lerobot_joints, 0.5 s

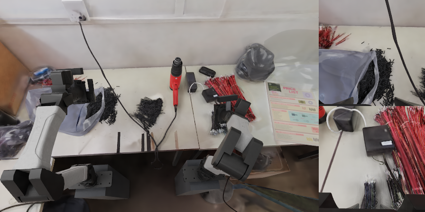R joints -34 80 37 -12 -26 -31, 279 -393 43, 68 7 -73, 10 -99 -1, 39. L joints 0 72 69 -42 0 -1, 331 270 215, 71 0 -70, 1 -100 2, 74. Camera -109 -43 877, 50 -3 -87, -6 -100 1
{"right_j1.pos": -33.9, "right_j2.pos": 79.7, "right_j3.pos": 37.1, "right_j4.pos": -12.0, "right_j5.pos": -25.9, "right_j6.pos": -31.2, "right_grip.pos": 52, "left_j1.pos": 0.0, "left_j2.pos": 72.2, "left_j3.pos": 69.3, "left_j4.pos": -41.7, "left_j5.pos": 0.2, "left_j6.pos": -1.1, "left_grip.pos": 100}

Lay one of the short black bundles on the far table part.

{"right_j1.pos": -32.9, "right_j2.pos": 82.9, "right_j3.pos": 34.7, "right_j4.pos": -6.6, "right_j5.pos": -24.6, "right_j6.pos": -30.2, "right_grip.pos": 52, "left_j1.pos": 0.0, "left_j2.pos": 72.2, "left_j3.pos": 69.3, "left_j4.pos": -41.7, "left_j5.pos": 0.2, "left_j6.pos": -1.1, "left_grip.pos": 100}
